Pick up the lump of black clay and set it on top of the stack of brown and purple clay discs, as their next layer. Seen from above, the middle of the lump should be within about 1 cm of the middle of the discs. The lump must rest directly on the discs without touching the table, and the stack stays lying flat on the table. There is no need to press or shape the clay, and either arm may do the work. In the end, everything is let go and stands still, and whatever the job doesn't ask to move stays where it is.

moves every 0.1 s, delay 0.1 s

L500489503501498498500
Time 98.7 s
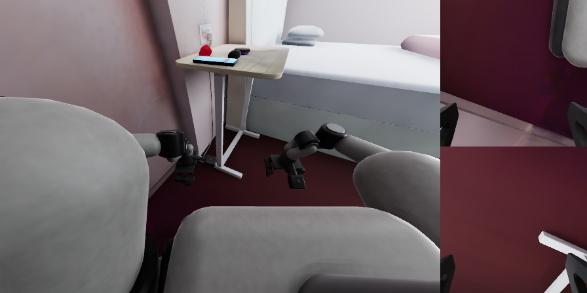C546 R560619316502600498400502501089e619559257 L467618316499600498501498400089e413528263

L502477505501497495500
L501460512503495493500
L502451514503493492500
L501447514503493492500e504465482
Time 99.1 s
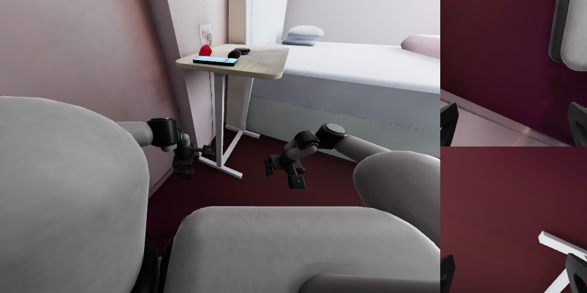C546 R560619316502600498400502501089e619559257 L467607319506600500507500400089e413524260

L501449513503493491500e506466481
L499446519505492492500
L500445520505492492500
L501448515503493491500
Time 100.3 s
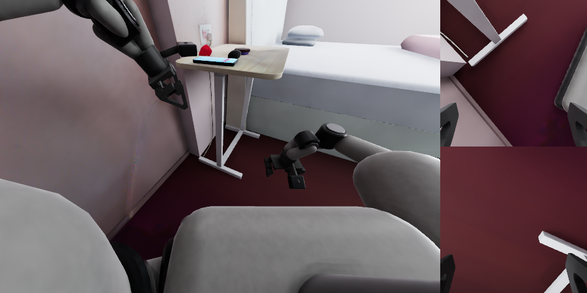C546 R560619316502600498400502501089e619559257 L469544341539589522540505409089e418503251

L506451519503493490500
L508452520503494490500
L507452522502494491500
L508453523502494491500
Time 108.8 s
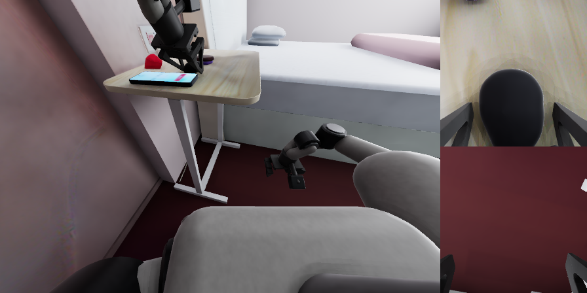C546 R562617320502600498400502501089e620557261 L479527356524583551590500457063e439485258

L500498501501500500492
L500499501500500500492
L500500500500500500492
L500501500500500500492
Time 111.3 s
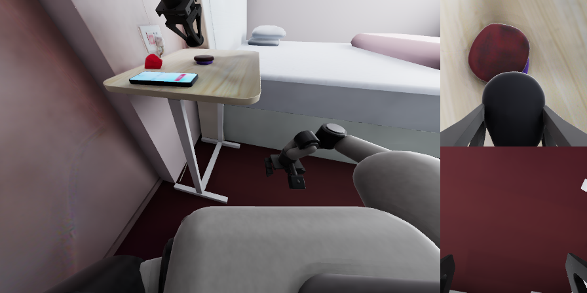C546 R562617320502600498400502501089e620557261 L480512377530582549584501446041e451486277

L503504512499502500500
L504503509
L504501508
L503501507500502499500e512498503
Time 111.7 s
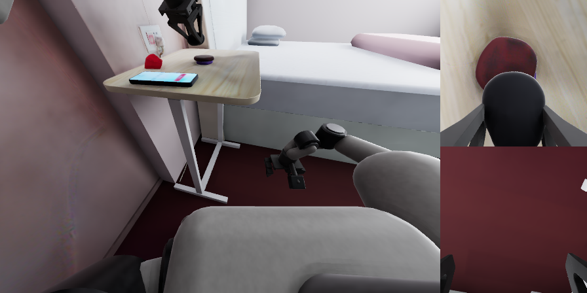C546 R562617320502600498400502501089e620557261 L480512382530582548583502445041e455487281

L503501506e511498502
L502500504
L505497504
L504498505
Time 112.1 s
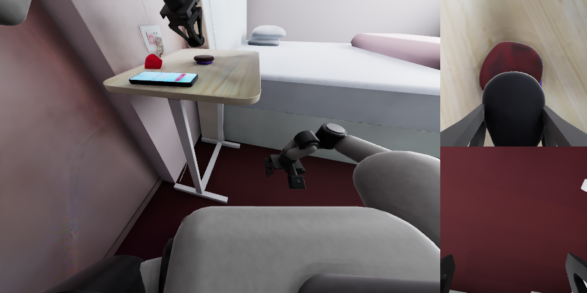C546 R562617320502600498400502501089e620557261 L480513384531582547582501443041e458487282

L503499504
L503500502
L503500500
L502499500
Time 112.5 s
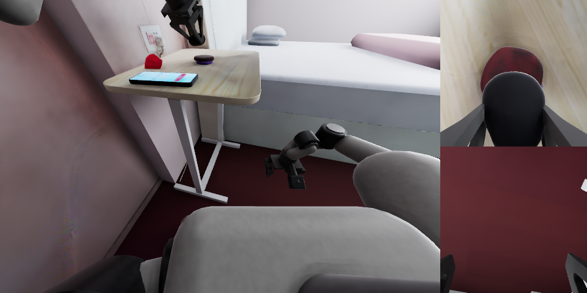C546 R562617320502600498400502501089e620557261 L481513385531582547582501443041e459487283

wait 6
L504504506500501500500
L507508511
L508513510
L506516507
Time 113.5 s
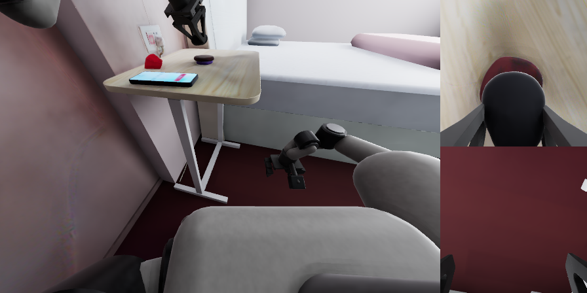C546 R562617320502600498400502501089e620557261 L483513387533582547582501442041e461488284

L502512506499500500500
L503509504
L504508504
L502506503
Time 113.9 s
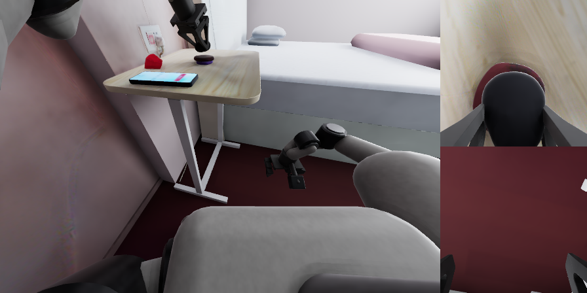C546 R562617320502600498400502501089e620557261 L485518389533582546581500442041e461489286

L500505503
L500505502
L500506501
L499507501
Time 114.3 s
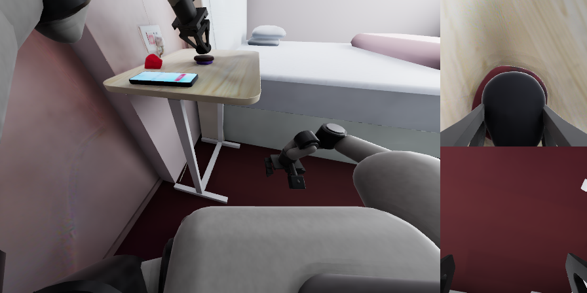C546 R562617320502600498400502501089e620557261 L485519390533582546581500442041e461490287

L499505500
L496503500
L496501500
L496501500
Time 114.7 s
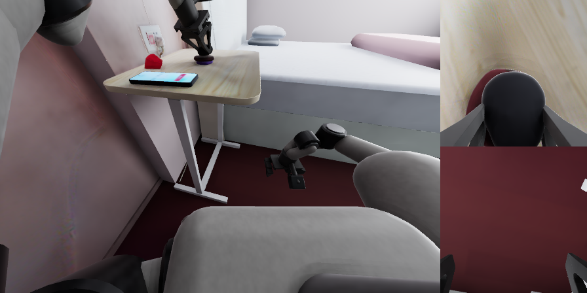C546 R562617320502600498400502501089e620557261 L486520390534582546581500441041e461490288

L496502500
L497501500
L497501500
hold
L498501500
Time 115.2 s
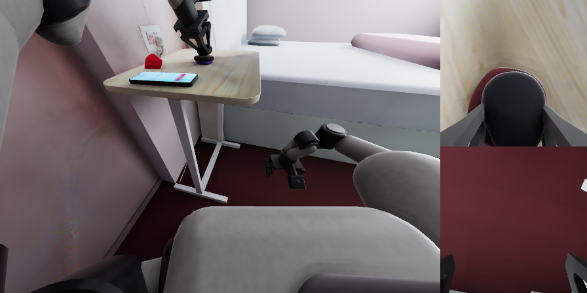C546 R562617320502600498400502501089e620557261 L486520390533582546581500442041e461490287

hold
hold
hold
L500501500501501500529
L500501500501500500529
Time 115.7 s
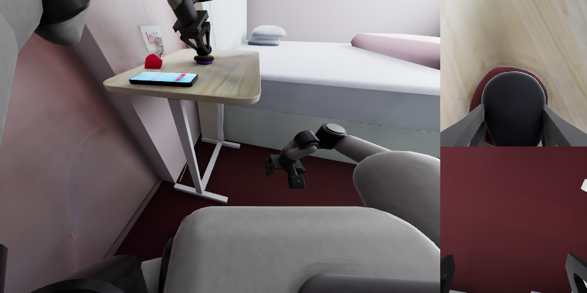C546 R562617320502600498400502501089e620557261 L485520390533582547581500442046e461490287

L498491497500500500524
L496482493500500500509
L492466489501500500511
L492455484501500500508
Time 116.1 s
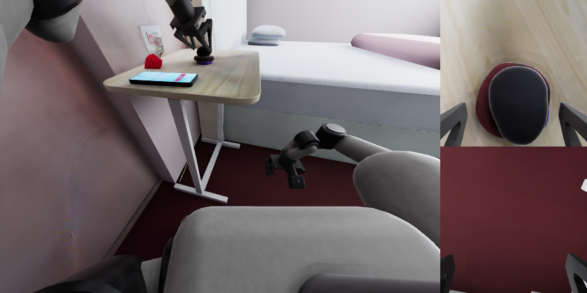C546 R562617320502600498400502501089e620557261 L483517389533582546581500441076e461489286

L490450483501500500512
L495451482501501500508
L501472489500501500505
L506490496
